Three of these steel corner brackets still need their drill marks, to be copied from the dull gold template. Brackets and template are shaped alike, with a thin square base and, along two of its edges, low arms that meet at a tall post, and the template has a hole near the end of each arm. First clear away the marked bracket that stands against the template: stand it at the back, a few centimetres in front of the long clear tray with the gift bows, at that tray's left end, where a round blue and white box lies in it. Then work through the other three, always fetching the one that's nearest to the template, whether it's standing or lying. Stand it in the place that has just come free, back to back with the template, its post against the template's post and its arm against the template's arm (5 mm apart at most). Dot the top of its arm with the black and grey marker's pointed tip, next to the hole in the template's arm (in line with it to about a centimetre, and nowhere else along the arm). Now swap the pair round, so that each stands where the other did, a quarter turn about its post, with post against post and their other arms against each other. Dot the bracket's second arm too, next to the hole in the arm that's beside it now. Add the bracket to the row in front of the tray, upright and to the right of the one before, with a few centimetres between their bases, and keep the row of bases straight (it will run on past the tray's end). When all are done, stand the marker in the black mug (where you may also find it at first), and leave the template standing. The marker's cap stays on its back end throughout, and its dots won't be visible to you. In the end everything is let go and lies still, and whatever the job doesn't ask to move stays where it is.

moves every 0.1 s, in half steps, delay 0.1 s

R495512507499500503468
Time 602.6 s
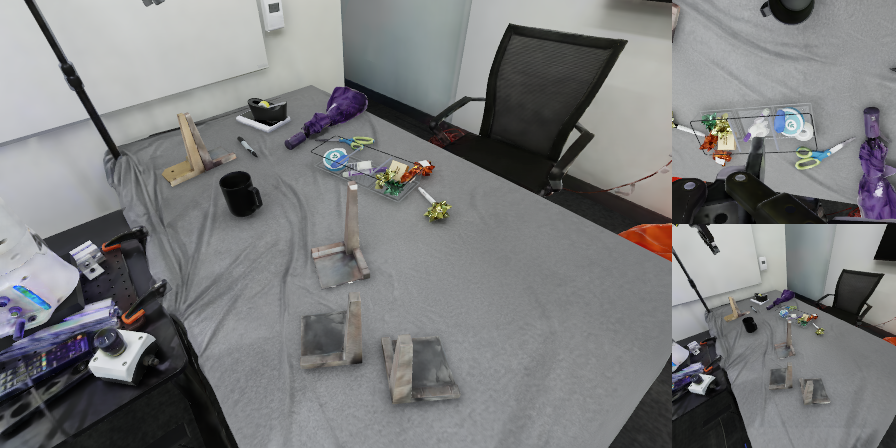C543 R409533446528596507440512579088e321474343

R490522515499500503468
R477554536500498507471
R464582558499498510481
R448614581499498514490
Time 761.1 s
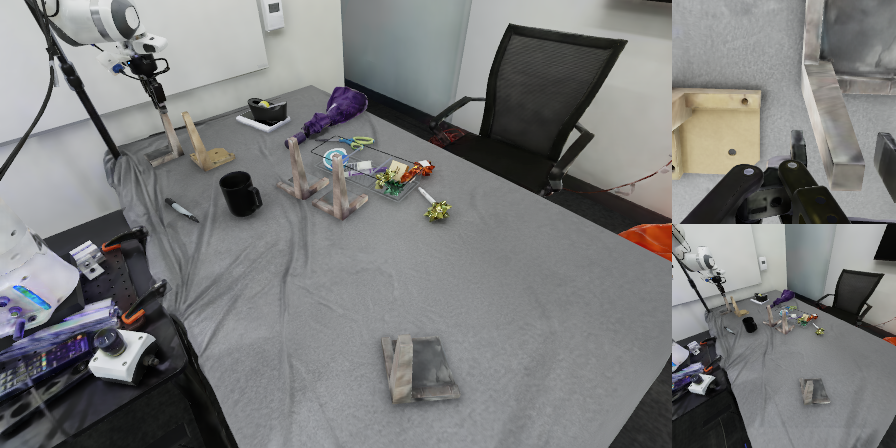C543 R350613514498600503434496575055e360493406

R498502492
R498502492
R499500494
R497500495
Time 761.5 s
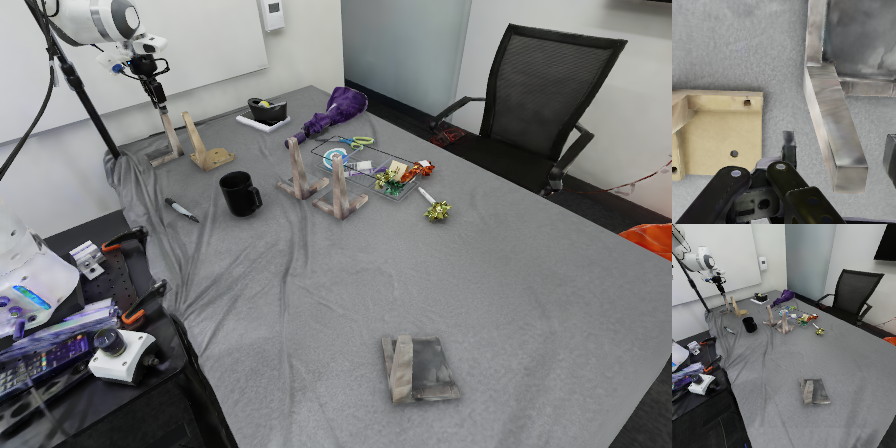C543 R350613513498600502434497575056e360493406

R497500495
R498500497
hold
R499484498
R500472500
R507436496
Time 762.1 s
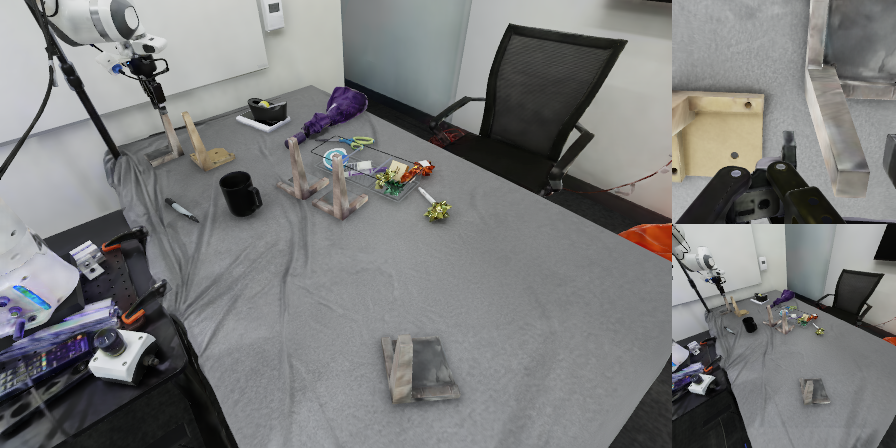C543 R350612513498600503433496575056e360491405

R515404489
R541392471
R566392455
R600424428500502500500
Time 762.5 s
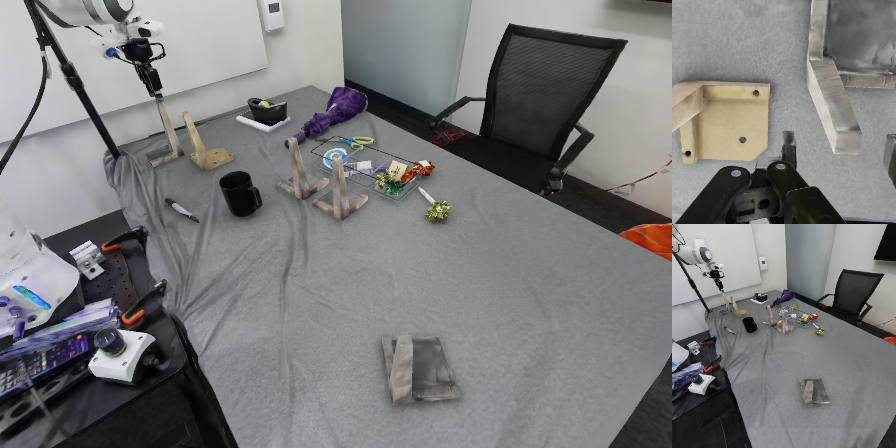C543 R354598511497600503433496575056e359486398

R621456405
R626486395
R623504394
R596536419504502500500
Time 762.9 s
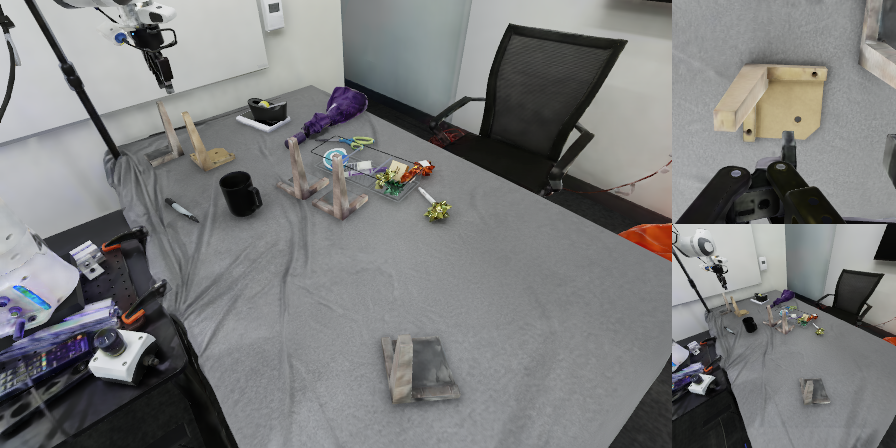C543 R373593496496600501434497575056e359480388

R574562441506502499500
R541586467
R520602486
R508590502
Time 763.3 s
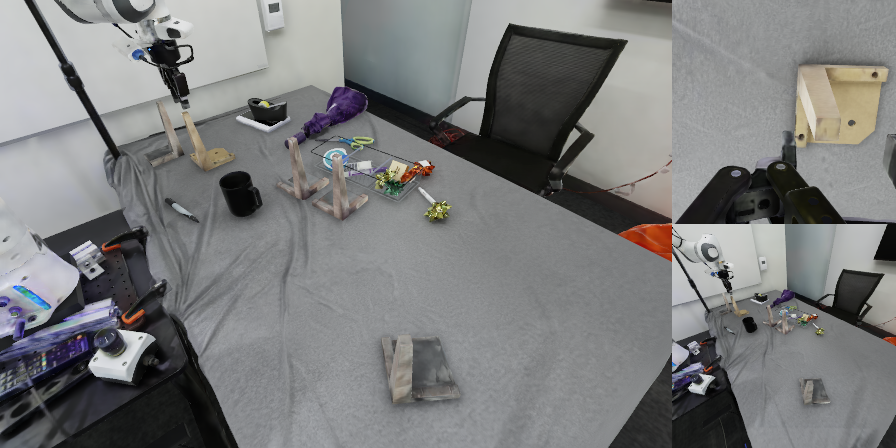C543 R381603487496600502435496576056e360479385

R505576513
R507550519
R509528523
R509514523
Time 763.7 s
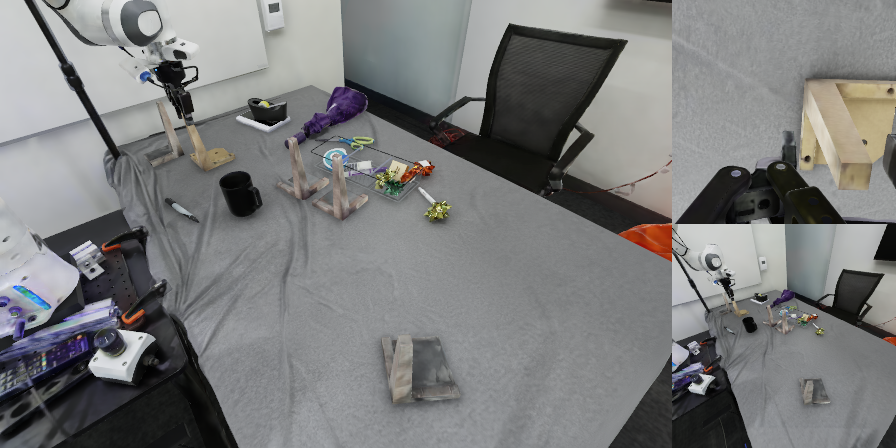C543 R381611486495600502434495575056e363481387

R509508523
R509508523
R509508523
R507508519
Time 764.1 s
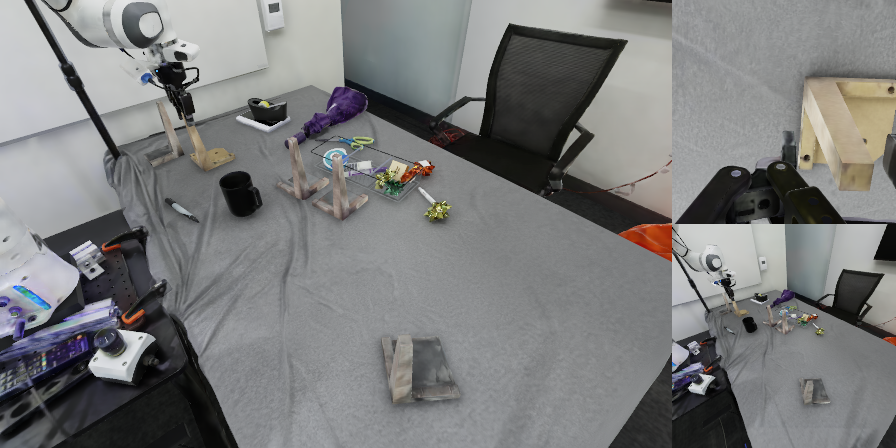C543 R382612487496600503434495575056e363481388

R505506516
R503504512
R503502510
R503500505
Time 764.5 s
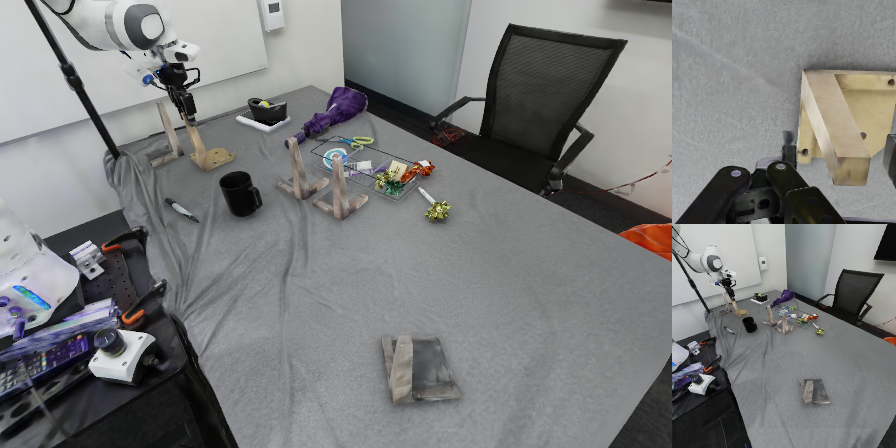C543 R382613488497600504435495575056e364482389

hold
hold
hold
R498498497
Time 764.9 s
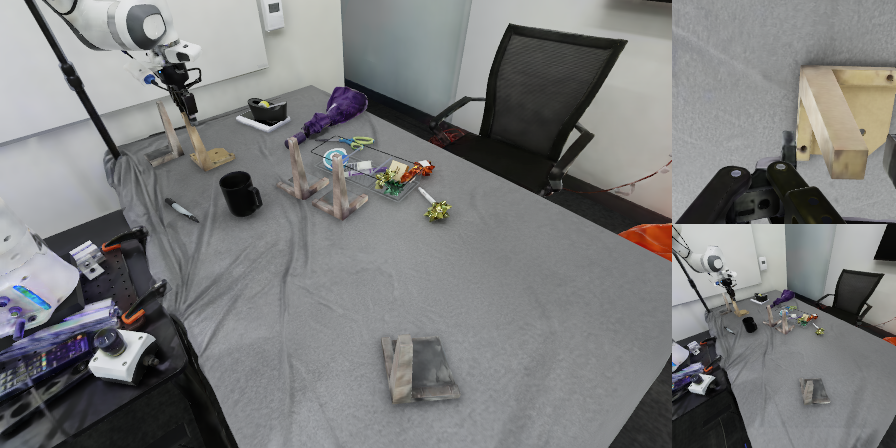C543 R382613489497600504435495576056e364482389

R498498497
R498498497
R498498497
R498498497
R498498497
R498498497
R498498497
R498498497
R498498497
R498498497
R500498496498500501460
R500498496500500500460
R499498498500500500460
R500496500500500500460
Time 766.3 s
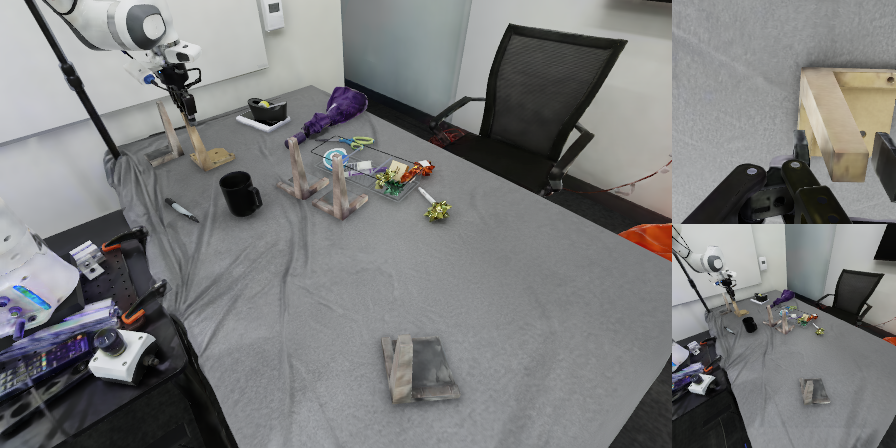C543 R382613489497600503435495576034e364482389

R500498500500500500466
R499498498500500500476
R500498500500500500481
R500498500500500500481
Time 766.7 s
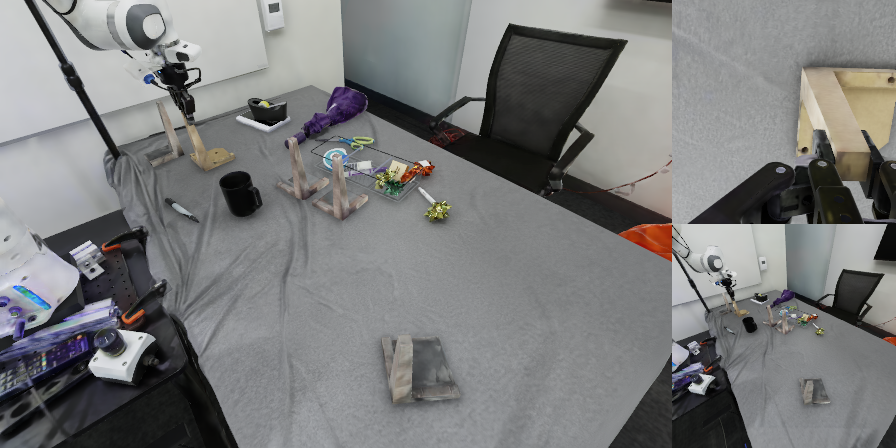C543 R382613489497600503435496576020e364482389

R500498500500500500481
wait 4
R500484500
R500472500
R499456498500488500490
R499442498502478499490
R500442496503452501490
R499446491503432501490
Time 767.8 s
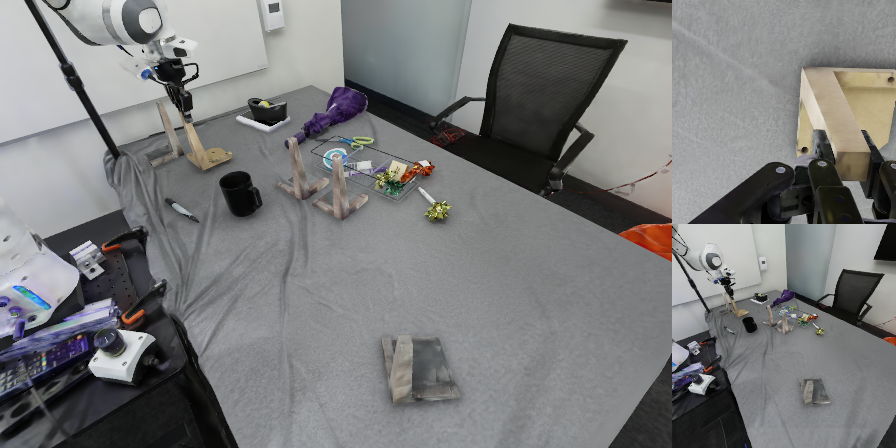C543 R381608487497600501428498570020e362481387

R501460490504422502490
R501472490504420502490
R499482494504414502490
R499488498504406502490
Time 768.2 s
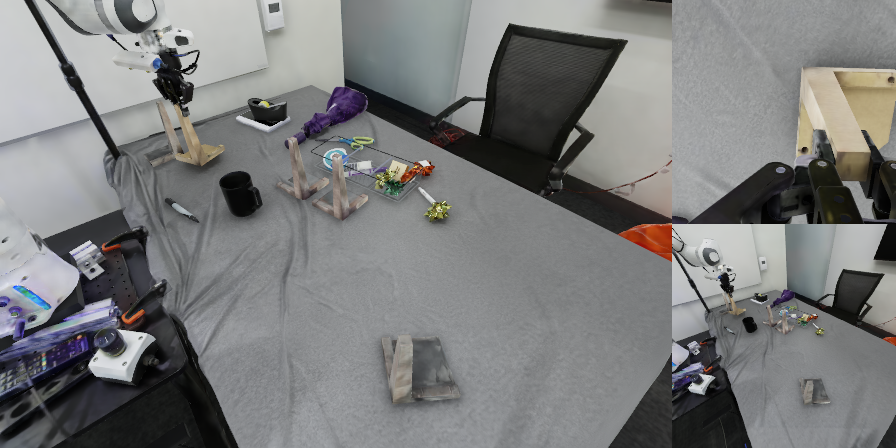C543 R381605485497600499407498537020e361479385

R498490501504402502490
R500490504504400502490
R495490507504402502490
R493490511504404502490
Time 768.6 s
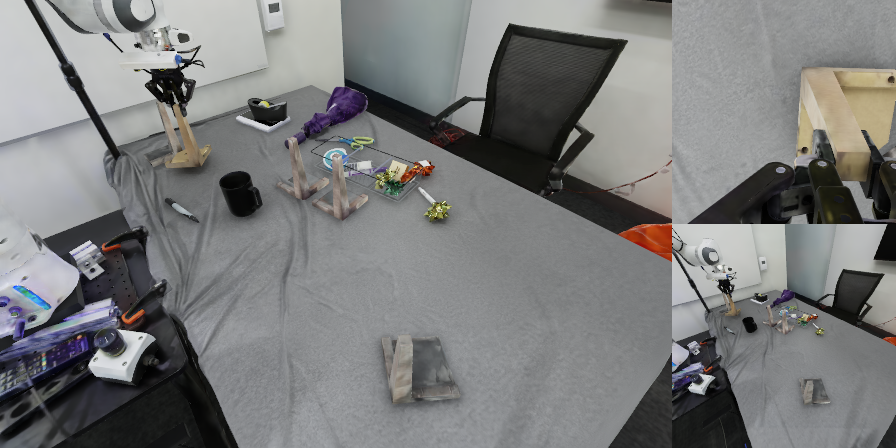C543 R379604484496600497401496490020e361479384

R489492513504404502490
R488496516504404502490
R491508517504420502490
R497520518505438504490
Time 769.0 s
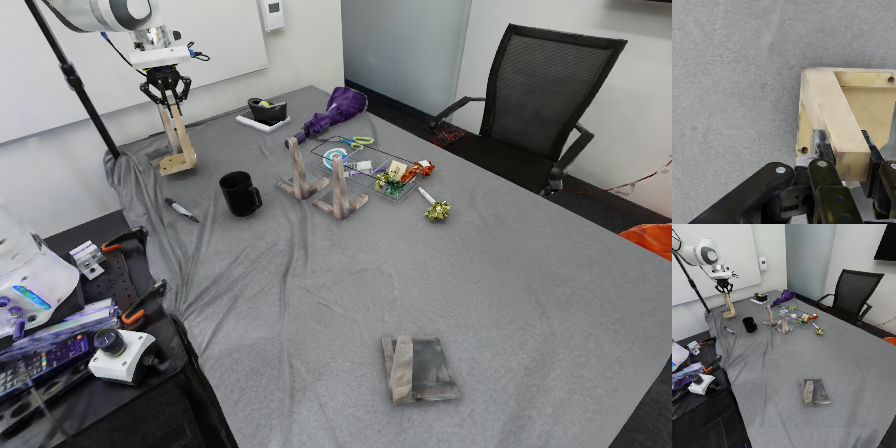C543 R376604483497600495415495448020e362479384

R502528520505460504490
R507532519506476503490
R510532522506486503490
R510528525508492502490
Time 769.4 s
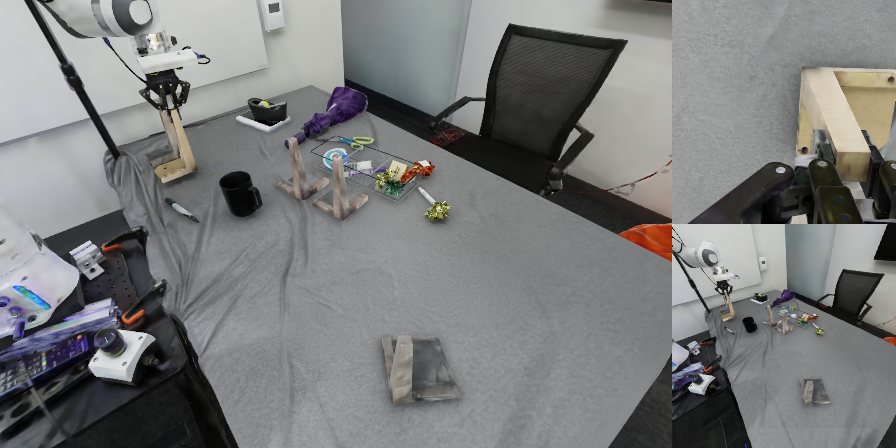C543 R375609483496600493423493436020e364480386

R510524525508494502490
R510518525509494499490
R510512525509496499490
R511506524509496499490
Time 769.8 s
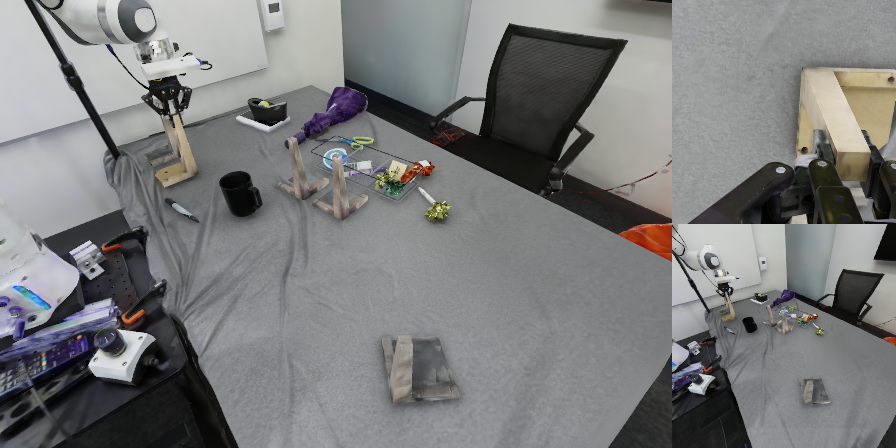C543 R375612483496600493424492435020e366482387

R511502524509498499490
R511502524509498499490
R511502524509498499490
R512502521509498499490
R510502517506498499490
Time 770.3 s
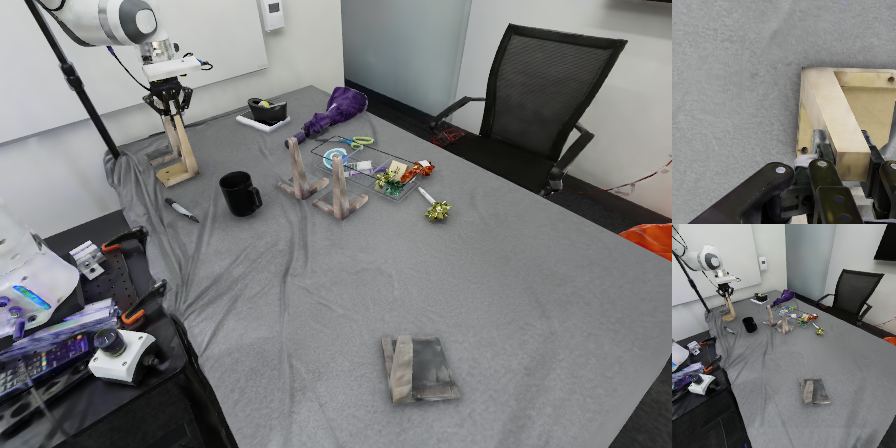C543 R375612484496600495424494435020e366482387

R507502512
R502500508
R499498505
R498498504
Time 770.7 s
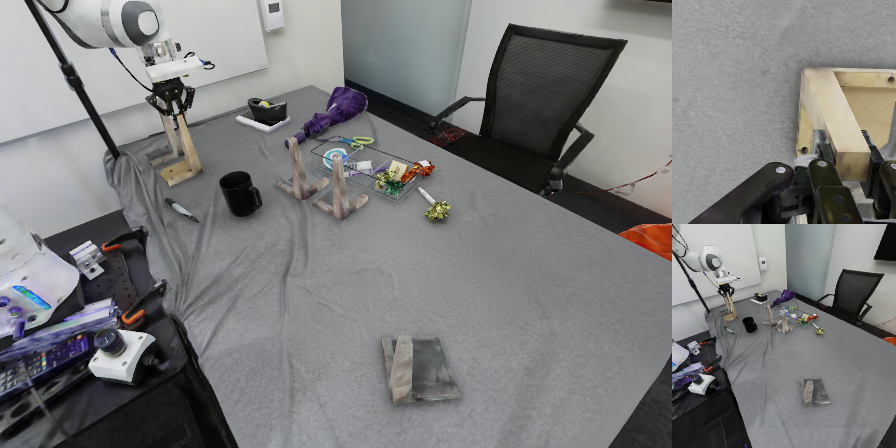C543 R376612485497600497425495434020e366482388

R498498504
R499498503
R499498503
hold
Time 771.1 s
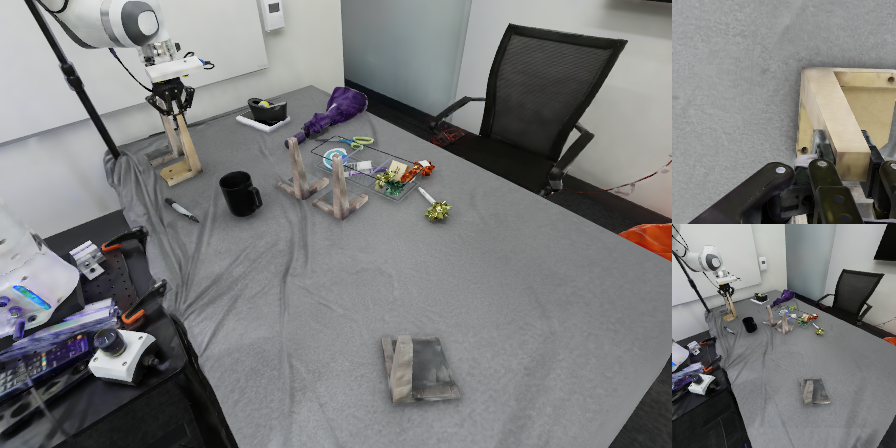C543 R376612486497600497425495434020e366482388

hold
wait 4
R499500498498500501537
R499500498498500501537
R499500498498500501536
